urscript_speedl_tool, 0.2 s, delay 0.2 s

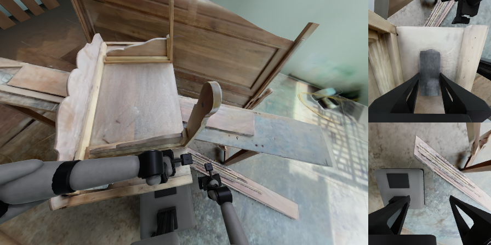R 223 763 -67, -2 98 18, 99 -1 16, 89. L -17 541 17, 17 99 3, 17 0 -99, 43. Base. Camera 586, 9 91 39, 100 -10 0

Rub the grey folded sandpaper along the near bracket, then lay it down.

speedl(in_tool([0.000, 0.000, 0.000, 0.00, 0.00, 0.00]), a=5) # right
rq_move(3) # right
speedl(in_tool([0.002, 0.000, 0.002, -0.01, 0.01, 0.00]), a=5) # left
rq_move(255) # left
set_base([0.000, 0.000, 0.00])
